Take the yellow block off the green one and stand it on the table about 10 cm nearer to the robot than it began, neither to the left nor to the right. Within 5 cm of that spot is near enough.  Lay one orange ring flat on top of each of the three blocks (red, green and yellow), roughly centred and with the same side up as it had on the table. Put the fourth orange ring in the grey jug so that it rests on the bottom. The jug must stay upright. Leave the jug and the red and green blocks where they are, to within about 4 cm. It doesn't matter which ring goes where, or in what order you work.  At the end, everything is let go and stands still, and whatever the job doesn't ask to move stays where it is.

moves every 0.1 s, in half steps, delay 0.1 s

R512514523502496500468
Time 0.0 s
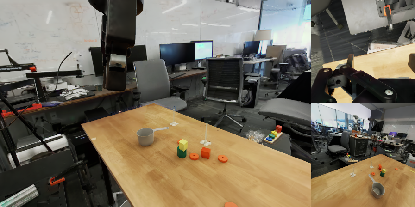C518 R480515305487596476464518592089e378422286

R524530546506492498468
R529534554506490498469
R532544566508490499480
R536548573508490499489
R541552581508490499500
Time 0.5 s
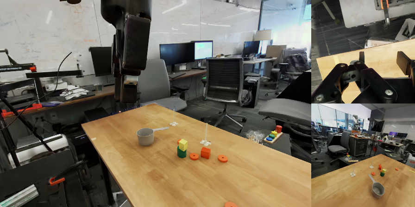C518 R484520312490597478459516590056e383420287

R534540565506492499500
R536540567506492499500
R540538571506494499500
R545542581508492499500
R538534567506494499500
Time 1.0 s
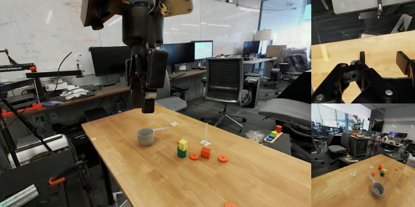C518 R490528324492598481453513587056e394417291

R540538569506494499500
R542542573506494499500
R545548582508492499500
R538538569506494499500
R538542569506494499500
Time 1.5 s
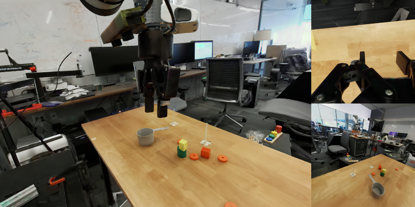C518 R496536335494598484448511585056e405417297

R542544573508494499500
R545548581508492499500
R538540567506494499500
R538542569506494499500
R540546573508492499500
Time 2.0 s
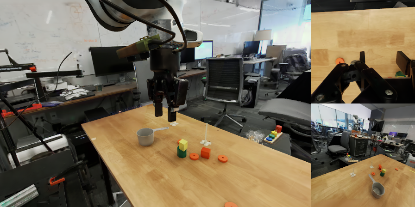C518 R502544346495599486444509582056e416417303

R545550581508492499500
R538542567508492501500
R538546569508492501500
R542548573508490499500
R545554579508488499500
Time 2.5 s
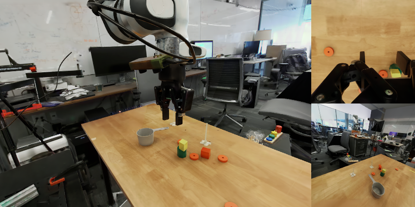C518 R507552357497599489441507580056e426420310

R536544567508490499500
R538548567508490501500
R540552571508490501500
R545556577508488499500
R538548565508490499500
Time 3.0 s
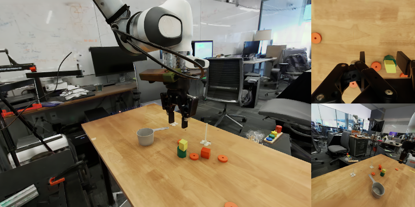C518 R513560368498600492436505577056e436425317

R538552567508490499500
R538556567508488499500
R540560571508488499500
R535552561508490499500
R531552554506490499500
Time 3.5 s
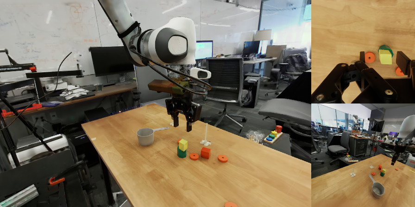C518 R518570378499600496432503573056e444432323

R528548544506490499500
R523542538506492499500
R521538532506492499500
R518532529504494500500
R516526525504494500500
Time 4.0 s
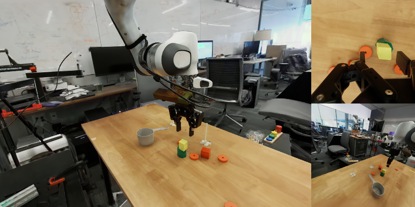C518 R521578383500600498430501571056e450437327

R514522523504494500500
R514520523504494500500
R514518521504494500500
R514518521504494500500
R511514517504496500500
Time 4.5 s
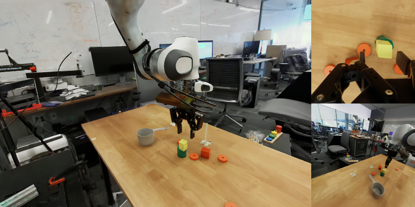C518 R522581385499600499428501570056e453440328

R509510515
R507506511
R507504511
R505502510
R505502510
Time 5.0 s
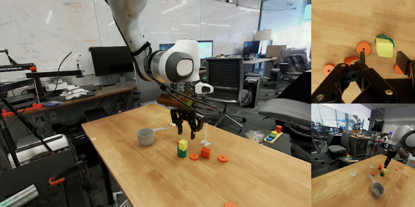C518 R523582386500600499428500569056e454441329

R505502508
R502502506
hold
hold
hold
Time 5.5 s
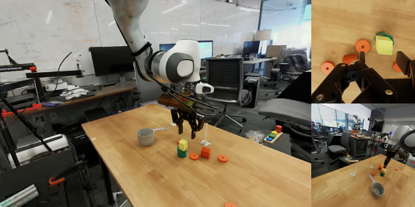C518 R524582387500600500427500569056e454442330

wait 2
R490518503500498498500
R482532506
R477542508
R474544504498496500500
R480530500
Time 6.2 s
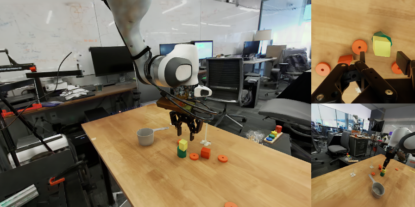C518 R522587389499600501426499568056e455443331

R488524495
R495518492
R497518492
R499520492498498498500
R499520492
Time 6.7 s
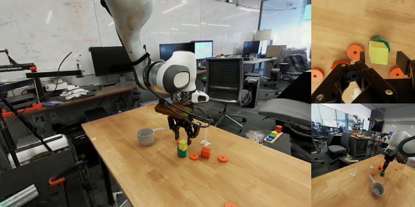C518 R520591390499600501426498567056e457446332

R501520492498496496500
R501518494
R503512492
R503506492
R503502492
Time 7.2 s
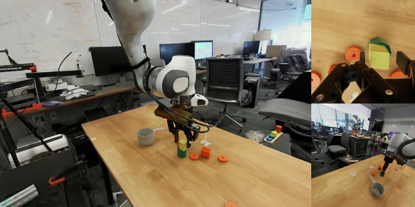C518 R520594390499600502426498567056e458447333

R503500492
R503500492
R503500492
R501500494
hold
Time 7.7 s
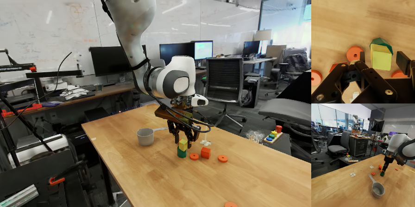C518 R520594389500600500424500565056e458447333

hold
hold
hold
hold
hold
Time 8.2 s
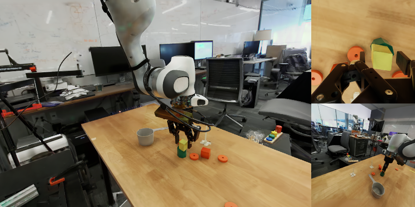C518 R520594389500600500425500566056e457447334

R498498498500500500460
R498498498500500500460
R498498498500500500460
R498498498500500502460
R500496498500500500466
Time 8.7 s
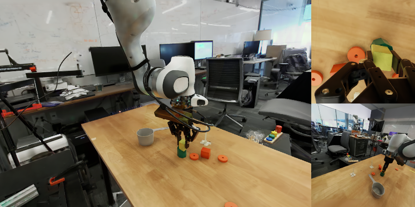C518 R520594389500600500425500566028e457447333

R500496498500500500472
R496478496500500500472
R492460495500500500472
R466458477
R440460461
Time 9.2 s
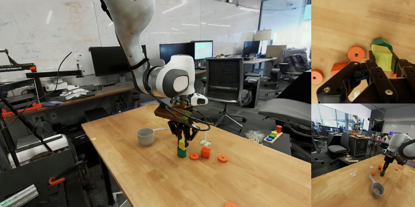C518 R520592389501600500425501566028e456445333

R436472459
R428490456
R424506454
R422516452
R432528460
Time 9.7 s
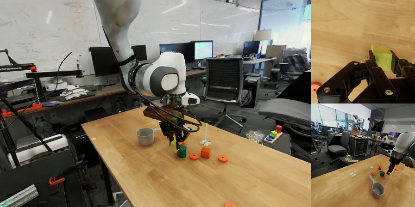C518 R508592381500600500425500566028e452440330

R447532468
R464530477
R475528484
R483526489
R492526495
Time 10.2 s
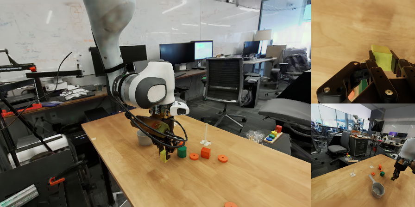C518 R500597375500600500425500566028e451439330

R498528500
R502528504
R504528506
R506528505
R509524507
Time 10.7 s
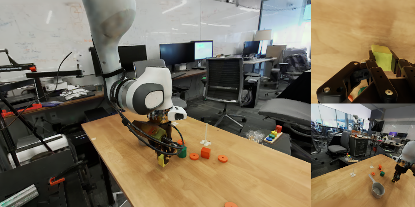C518 R498601374500600500425500566028e452441331

R511520507
R511514509
R513510511
R513508511
R513508511
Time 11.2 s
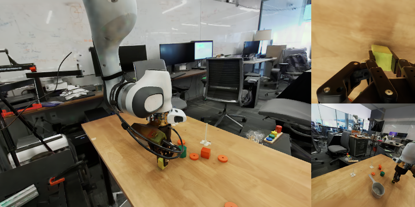C518 R498602374500600500425500566028e453442332

R511508509
R506508505
R504506504
hold
hold
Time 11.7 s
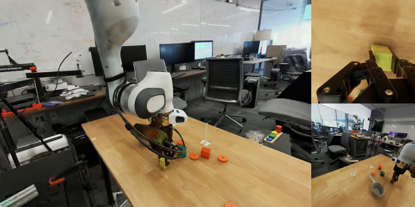C518 R499604375501600500425500566028e454443333

hold
R498496498
R498496498
R498496498
R498496498
R498496498
R498496498
R498496498
R498496498
R498496498
R498496498
R498496498
R498496498
R496498496
R496498496
R496500496
R496500498
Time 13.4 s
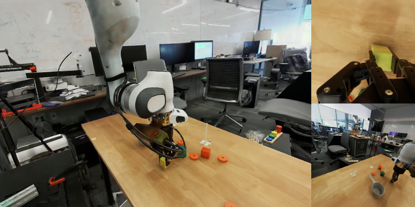C518 R500603375501600500425500566028e454443333

hold
hold
hold
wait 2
R500500500500500502528
R500498500500500502528
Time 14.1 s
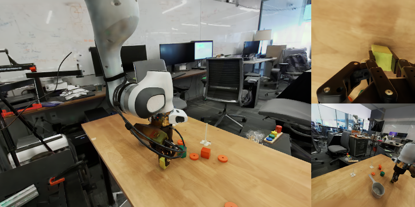C518 R499603375500600500425500566028e453443332

R502476500500500500528
R502454500502500500520
R515428485502500500511
R527408468
R542414446
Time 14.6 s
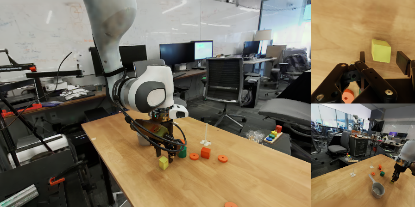C518 R501596375501600499425501566056e451439329

R553428433
R556446427
R538468449
R538482451502496504500
R542488450502496504500
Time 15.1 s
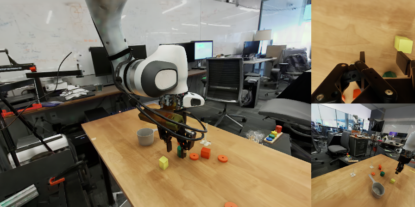C518 R511585362502600498426502567056e448433320

R553490443504496504500
R546492456504496504500
R554496453504496504500
R560502453504496504500
R568506446504496504500
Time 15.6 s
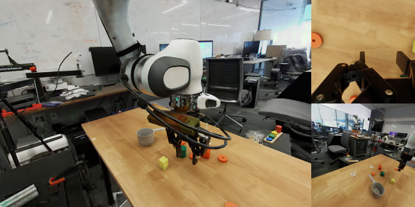C518 R518583352501600498426502567056e450432315

R559508461504496502500
R563520459504496502500
R565530456504496502500
R574538446504496504500
R563536457504498504500
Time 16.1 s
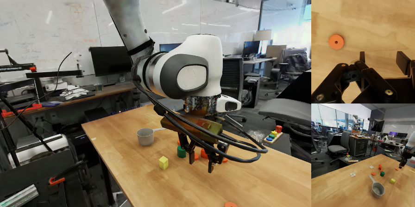C518 R527583341501600498425502567056e453434312

R565548456504498504500
R565556458504496502500
R569566456504496502500
R559558467504496502500
R552566474506496501500
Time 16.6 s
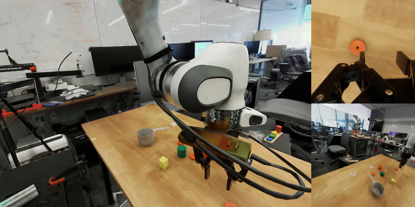C518 R536589332500600498426501567056e460439309

R545568484506496499500
R541570488506496499500
R540566493506496498500
R538562493506496498500
R534550495506498498500
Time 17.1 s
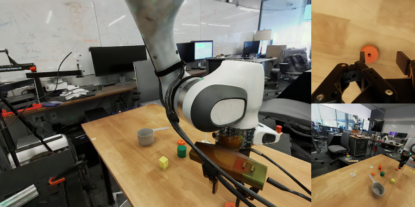C518 R539597329498600498426500567056e466445308

R530544497506498496500
R528540500506496496500
R526540500506496496500
R524540500506496496500
R524542500506496496500
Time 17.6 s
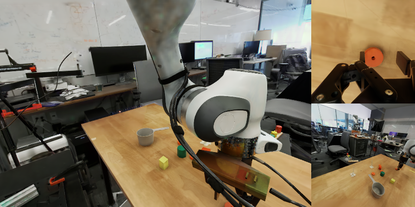C518 R540601328498600498426500567056e468448308

R522540500504496496500
R522534500504496496500
R524528500504496496500
R524524500504496496500
R522522500504496496500
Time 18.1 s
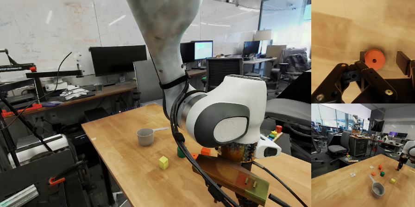C518 R540604328499600499425500567056e470450309

R518520500
R512516501
R506508501
hold
hold
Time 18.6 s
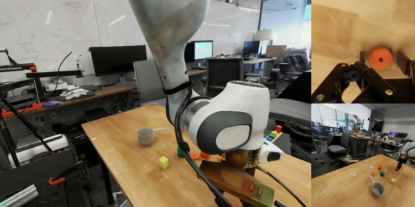C518 R543607328500600500424500565056e472453309

R498496500
R496496500
R496496500
R496496500
R496496500
R496496500
R496496500
R496496500
R496496500
R496496500
R496496500
R496496500
R494498499
R494498499
R496500498
hold
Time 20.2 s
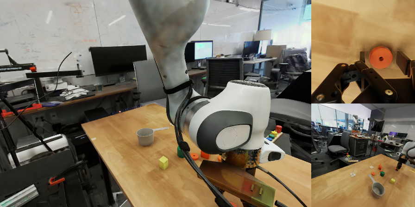C518 R543606328500600500424500566056e472453308

hold
hold
R500500500500500500460
R500498500500500500460
R500498500500500500460
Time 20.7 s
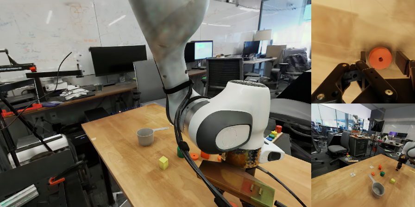C518 R543606328500600500425500566044e471452308

R500500500500500500460
R494482504500500500464
R489462511500500500464
R470452529500500500464
R452448546
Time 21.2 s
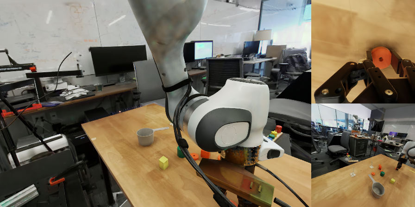C518 R542603330501600501424500565036e470450309

R448458547
R438464555
R435470560498506502490
R431472566498506502490
R429472568498506500490
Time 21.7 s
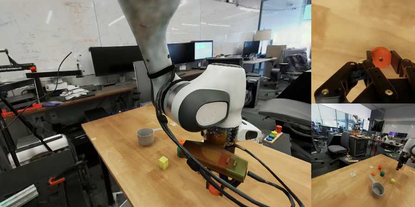C518 R532597340500600501423499564036e463443312

R430474570
R430474570498506498490
R432478570498506498490
R434480572498506496490
R436482572500504496490
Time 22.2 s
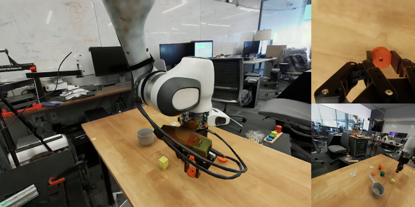C518 R518593353498600500423498564036e457438317

R438484571500504496490
R438486571500504496490
R440488571500506496490
R460492552499506494490
R466498547501506494490
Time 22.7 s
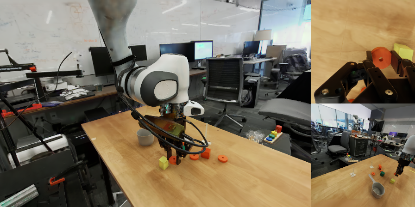C518 R505591366497600500423498564036e451436322

R471504543501504494490
R473508540499504494490
R475508538500504496490
R481508536500504496490
R492506525499504494490
